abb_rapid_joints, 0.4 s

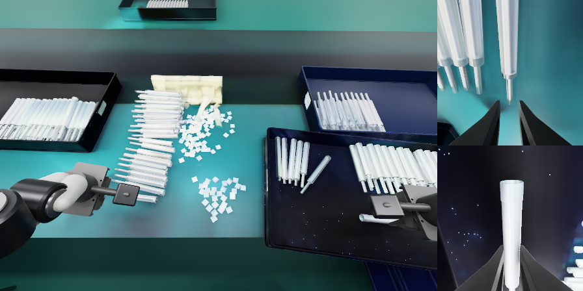R joints -51 50 -68 -95 -5 40 -58, 442 -242 49, -1 -1 -100, 99 -12 -1, 14. L joints -39 50 -40 -61 -36 -8 -55, 518 455 42, 20 15 -97, -97 15 -18, 18. Camera 379 168 488, 52 -2 -85, -2 -100 1
T_ROB_R: MoveAbsJ [-50.6,50.0,-67.5,-95.4,-5.3,40.4,-58.2], vmax, fine, tool0;
T_ROB_R: g_MoveTo 14.4;
T_ROB_L: MoveAbsJ [-38.8,50.5,-39.7,-61.1,-35.5,-8.2,-54.6], vmax, fine, tool0;
T_ROB_L: g_MoveTo 18.1;

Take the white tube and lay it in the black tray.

T_ROB_R: MoveAbsJ [-48.1,47.7,-66.7,-91.8,-6.6,38.8,-57.1], vmax, fine, tool0;
T_ROB_R: g_MoveTo 0.4;
T_ROB_L: MoveAbsJ [-37.2,45.6,-36.3,-55.2,-40.7,-10.7,-53.0], vmax, fine, tool0;
T_ROB_L: g_MoveTo 18.9;
